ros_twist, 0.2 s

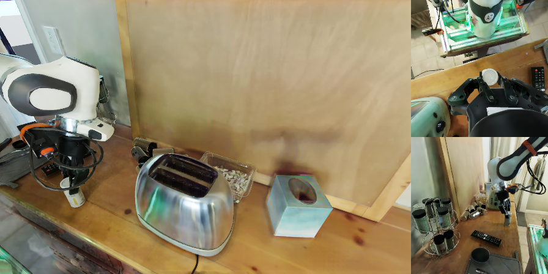R 263 -59 75, -34 8 -94, 24 97 0, 41. Camera 81 -555 536, 74 34 -57, 45 -89 5

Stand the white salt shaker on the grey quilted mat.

twist: {linear: {x: -0.010, y: 0.128, z: 0.048}, angular: {x: 0.00, y: 0.00, z: 0.24}}
gripper: {position: 0.001}
